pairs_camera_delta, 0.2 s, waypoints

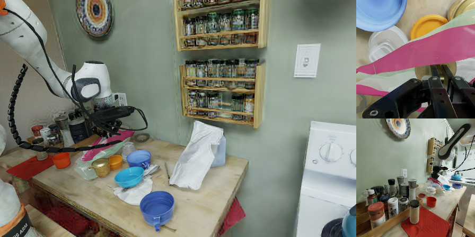R -307 96 945, 0 88 47, -87 23 -43, 10. Camera 527, -8 -93 -35

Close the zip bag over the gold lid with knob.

position x=+0 y=+0 z=+0 rotation rx=-0.2 ry=+0.3 rz=-0.2 grip=-10
